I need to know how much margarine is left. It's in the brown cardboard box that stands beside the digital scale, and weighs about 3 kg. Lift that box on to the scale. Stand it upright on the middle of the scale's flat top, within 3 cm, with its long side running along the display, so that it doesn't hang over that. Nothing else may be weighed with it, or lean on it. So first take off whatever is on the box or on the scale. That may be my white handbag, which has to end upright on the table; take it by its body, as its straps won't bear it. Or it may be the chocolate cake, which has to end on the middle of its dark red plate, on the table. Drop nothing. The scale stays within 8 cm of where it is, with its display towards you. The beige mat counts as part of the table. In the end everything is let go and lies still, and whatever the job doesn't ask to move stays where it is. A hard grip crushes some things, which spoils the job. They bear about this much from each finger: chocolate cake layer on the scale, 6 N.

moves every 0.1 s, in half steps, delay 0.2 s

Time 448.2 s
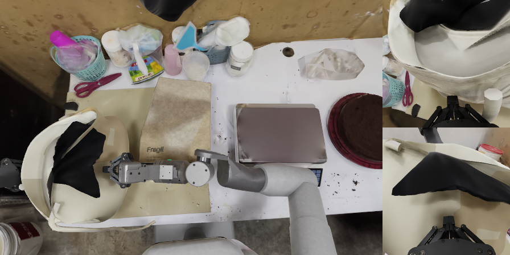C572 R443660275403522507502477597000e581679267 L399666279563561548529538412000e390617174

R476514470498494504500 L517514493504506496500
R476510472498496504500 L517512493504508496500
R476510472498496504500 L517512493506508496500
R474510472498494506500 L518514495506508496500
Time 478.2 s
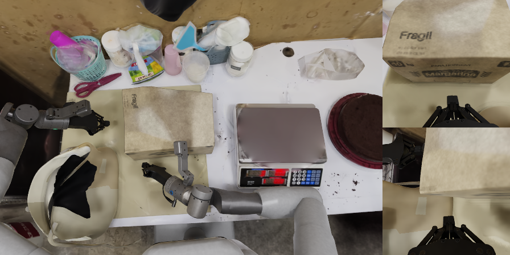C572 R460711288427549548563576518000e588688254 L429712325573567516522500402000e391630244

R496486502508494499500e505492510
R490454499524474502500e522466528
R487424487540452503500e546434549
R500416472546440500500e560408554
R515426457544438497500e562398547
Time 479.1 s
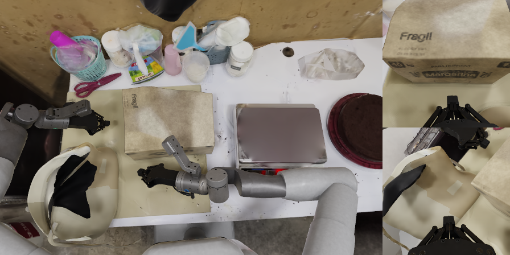C572 R460691278408536518537559571000e602667265 L429712325573567516521500402000e391630244

hold
hold
hold
R505504512506500498500e504494502
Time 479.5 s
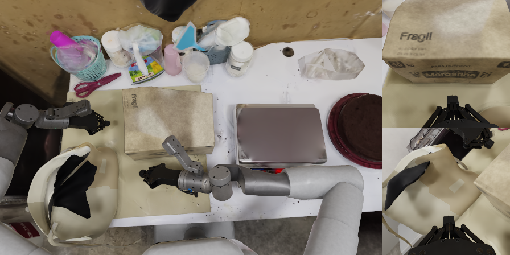C572 R461691277408536516535558574000e604664266 L429711325573567516521500402000e391630244

R521506544516502497500e516476501
R547508589532504496500e534452499
R578508628546506494500e550432492
R605502646555504490500e559418481
R634494652561502481500e564410469
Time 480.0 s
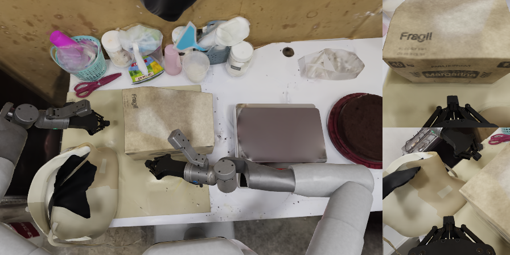C572 R468691288408534522536544582000e608657265 L429711325573567516521500402000e391630244

R657486644562498475500e565412455
R674484629560494471500e562420441
R681488607552494468500e553434434
R677492583542496467500e545448432
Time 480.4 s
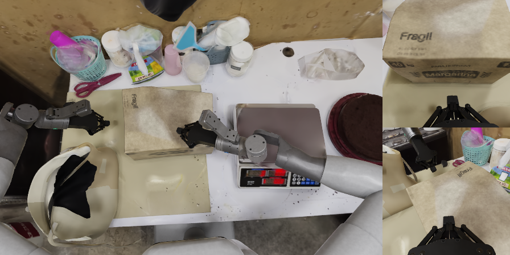C572 R494689315412533533535501594000e620641258 L429711325573567516521500402000e391630244

R659496558532496469500e535462437
R625500537520498476500e526476450
R578500520511500485500e516488469
R533498510506500494500e505496488
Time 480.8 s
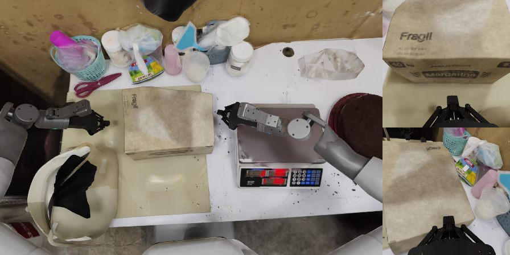C572 R527689329418542538527469591000e629632246 L429711325573567516521500402000e391630244

R508498503
hold
hold
hold
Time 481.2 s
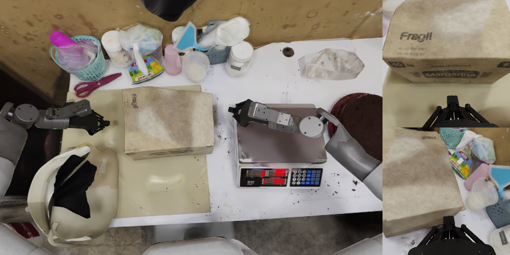C572 R534688330420544540525464590000e630631244 L429711325573567516521500402000e391630244

R505530512502502496500e495506512
R508590527507502487500e483520537
R506638528509500481500e472536554
R501624514505498486500e473536544
R498562502e488520521
R498516500
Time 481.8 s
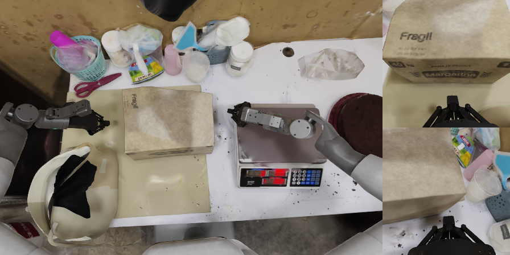C572 R535706335424549543522457588000e627634249 L429711325573567516521500402000e391630244

hold
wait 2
R488506499 L510506501
R480512500 L520512502
R476516496 L528516502
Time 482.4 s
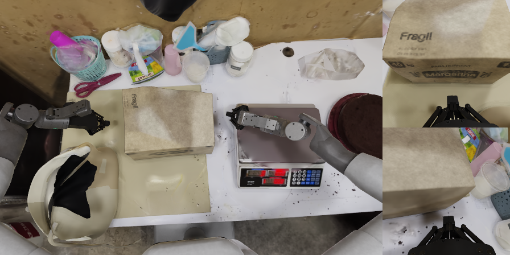C572 R535711335425550543521456588000e626636252 L429712326573567516522500402000e391630244

R478514496 L526518502e500520502
R480514496 L524516500e498522500
R480514496 L522512502
R482512495 L518512503
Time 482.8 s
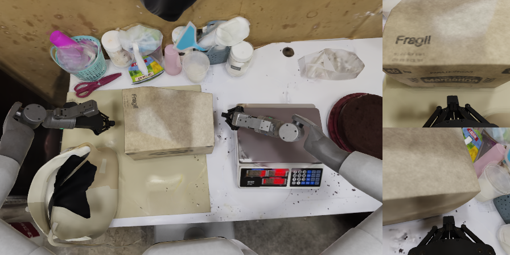C572 R531713335425549543521456587000e624637254 L433714326572567516521500402000e391632245

R484512497 L518512501500502498500
R486510497 L518510501
R488510497 L514508503
R492508499 L510506503
